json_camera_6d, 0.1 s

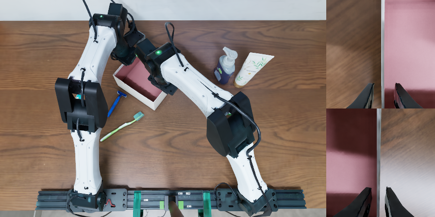R 17 -83 781, 12 16 98, 81 55 -19, 12. L -134 -190 817, 12 16 98, 80 56 -19, 22. Camera 788, 0 -32 -95
{"right": {"position": [0.017, -0.083, 0.781], "rotation": [0.571, -0.819, 0.065, 0.812, 0.551, -0.192], "gripper": 0.012}, "left": {"position": [-0.134, -0.190, 0.817], "rotation": [0.582, -0.810, 0.067, 0.805, 0.563, -0.189], "gripper": 0.022}}

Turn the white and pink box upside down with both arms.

{"right": {"position": [0.017, -0.084, 0.778], "rotation": [0.571, -0.819, 0.064, 0.812, 0.551, -0.191], "gripper": 0.004}, "left": {"position": [-0.134, -0.190, 0.817], "rotation": [0.582, -0.810, 0.067, 0.805, 0.563, -0.189], "gripper": 0.015}}
